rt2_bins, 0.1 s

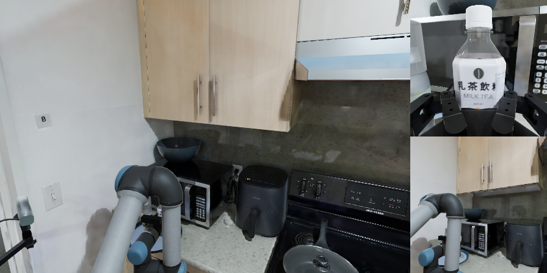R 547 199 133, 100 7 0, 7 -100 -1, 52. Camera -410 -302 806, 93 28 -23, 28 -96 0

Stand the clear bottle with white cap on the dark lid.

0 128 128 126 128 128 128 218
